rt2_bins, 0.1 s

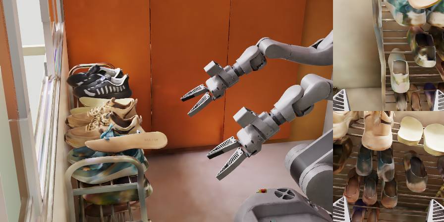R 522 -221 50, 80 -3 -60, 5 -99 12, 113. L 518 231 32, 76 -1 -65, -1 -100 0, 119. Base. Camera 862 1470 792, -14 -90 -41, -99 15 0

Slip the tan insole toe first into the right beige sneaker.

0 127 143 132 111 123 140 43 128 128 128 128 128 128 3 128 128 128
